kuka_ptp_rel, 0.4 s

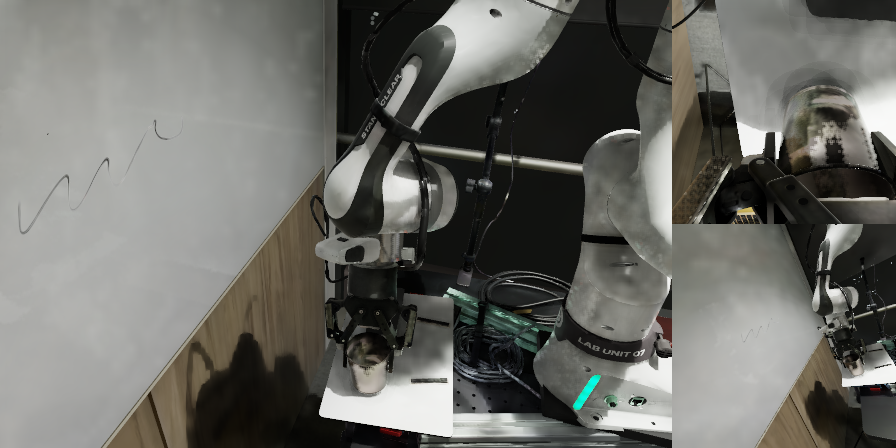R joints 13 1 -5 -160 55 148 -138, 325 104 98, -9 42 -90, -99 -10 5, 66. Camera 228 593 683, 25 -80 -55, -96 -29 0

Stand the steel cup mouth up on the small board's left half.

PTP_REL {A1 -0.35, A2 -0.05, A3 0.28, A4 0.02, A5 -0.23, A6 0.04, A7 0.16}
GRIP(26.5)
